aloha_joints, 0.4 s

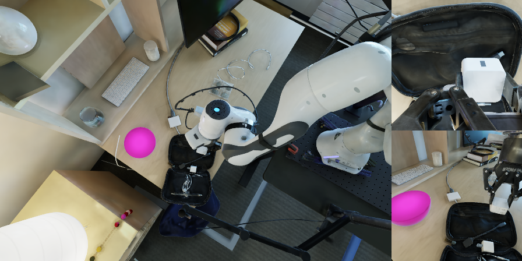R joints 14 30 16 -121 7 155 -84, 503 320 106, -4 21 -98, -97 -26 -2, 45. Camera 476 444 967, 11 -20 -97, -86 -52 1
[0.242, 0.530, 0.276, -2.118, 0.115, 2.709, -1.471, 0.52]

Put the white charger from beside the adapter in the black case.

[0.345, 0.535, 0.299, -2.083, 0.068, 2.658, -1.414, 0.06]
